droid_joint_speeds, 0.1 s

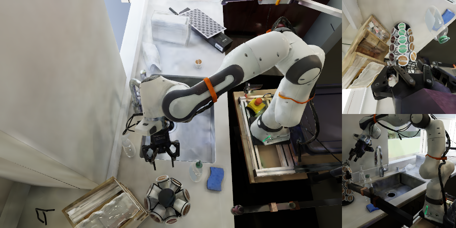R joints -21 12 36 -104 39 114 -100, 574 282 316, -9 67 -73, -99 -13 0, 66. Camera 555 485 1162, -2 -45 -89, -100 3 0

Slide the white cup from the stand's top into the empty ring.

[0.03, 0.15, 0.00, 0.13, -0.09, -0.07, -0.02, 0.72]
